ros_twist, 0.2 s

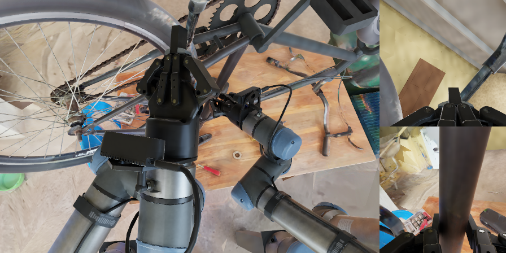R 530 -66 423, 74 52 -43, 46 -85 -24, 32. L 378 40 897, 91 -13 40, -33 -82 47, 0. Camera 143 40 1168, 35 -2 -94, -6 -100 0

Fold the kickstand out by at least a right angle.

right_twist: {linear: {x: 0.000, y: 0.000, z: 0.000}, angular: {x: 0.00, y: 0.00, z: 0.00}}
right_gripper: {position: 0.000}
left_twist: {linear: {x: 0.002, y: 0.000, z: 0.001}, angular: {x: 0.00, y: -0.01, z: -0.03}}
left_gripper: {position: 0.000}
